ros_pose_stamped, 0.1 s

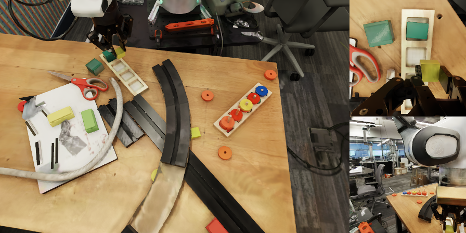R 333 -208 76, 0 1 -100, -60 80 1, 26. Camera 805 -63 535, -45 3 -89, 5 100 0
pose: {position: {x: 0.3334, y: -0.2084, z: 0.0760}, orientation: {x: -0.316, y: 0.949, z: 0.006, w: 0.003}}
gripper: {position: 0.0255}

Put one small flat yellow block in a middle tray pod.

pose: {position: {x: 0.3395, y: -0.2198, z: 0.0619}, orientation: {x: -0.316, y: 0.949, z: 0.001, w: 0.000}}
gripper: {position: 0.0004}
